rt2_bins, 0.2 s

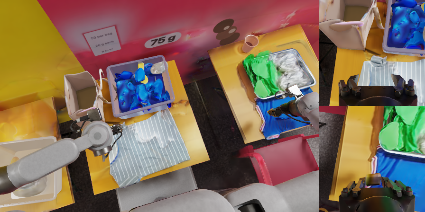R 308 -656 139, 21 0 -98, 17 -99 4, 35. L 398 122 249, 26 0 -96, 9 -100 2, 76. Camera 141 -29 1256, 29 -8 -95, -27 -96 0

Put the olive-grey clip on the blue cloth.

0 127 90 106 131 120 99 255 146 87 131 127 128 121 35
